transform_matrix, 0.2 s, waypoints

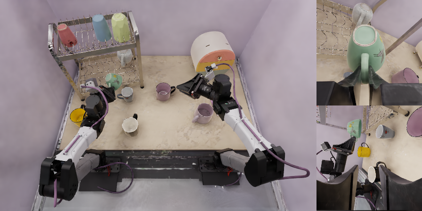R 308 -101 272, 63 73 -24, 16 -43 -89, 36. L 349 254 207, 99 -3 -10, 3 -88 47, 11. Camera -169 15 954, 49 -1 -87, 0 -100 1
right matrix: 0.757 0.163 0.633 0.308 -0.522 -0.433 0.735 -0.101 0.394 -0.886 -0.243 0.272; gripper: 0.036
left matrix: 0.105 0.026 0.994 0.349 0.469 -0.883 -0.027 0.254 0.877 0.469 -0.105 0.207; gripper: 0.011

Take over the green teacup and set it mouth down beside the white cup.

right matrix: 0.815 0.062 0.576 0.285 -0.355 -0.732 0.581 -0.177 0.458 -0.678 -0.575 0.218
left matrix: -0.054 0.055 0.997 0.403 0.213 -0.975 0.066 0.293 0.976 0.216 0.041 0.209; gripper: 0.000
